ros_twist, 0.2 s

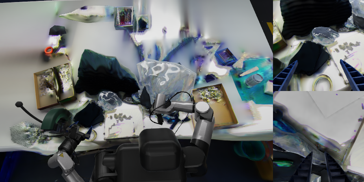R 346 -101 57, 0 1 -100, -23 97 1, 28. L 245 427 215, 77 -29 -57, -36 -93 -1, 102. Camera 57 50 1328, 36 -1 -93, -5 -100 -1

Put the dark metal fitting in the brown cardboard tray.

right_twist: {linear: {x: 0.004, y: -0.001, z: 0.007}, angular: {x: 0.00, y: 0.00, z: 0.00}}
right_gripper: {position: 0.028}
left_twist: {linear: {x: 0.000, y: 0.000, z: 0.000}, angular: {x: 0.00, y: 0.00, z: 0.00}}
left_gripper: {position: 0.102}
